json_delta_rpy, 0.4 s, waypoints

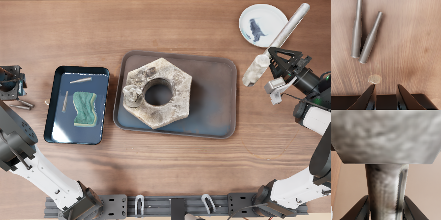R 405 -264 218, 71 71 1, -2 0 100, 31. L 359 485 81, 9 -4 -99, 100 1 9, 21. Camera 28 40 913, 30 -1 -95, -2 -100 1

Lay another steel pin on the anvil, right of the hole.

{"right": {"grip": 0.00}, "left": {"position": {"x": -30.6, "y": 67.5, "z": -36.4}, "rotation": {"roll": 1.4, "pitch": 3.5, "yaw": -10.1}, "grip": 0.23}}
